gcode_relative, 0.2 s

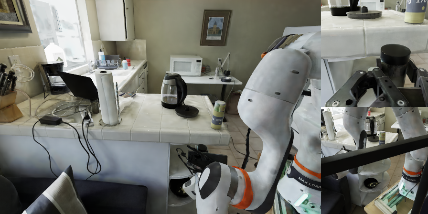R 404 92 550, 35 -92 -14, -94 -35 -3, 43. Camera 294 680 1045, 45 -79 -42, -87 -50 1

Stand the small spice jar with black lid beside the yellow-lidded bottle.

G91 G1 X3.4 Y-5.9 Z51.2 A-0.2 B0.1 C1.5 S4.1
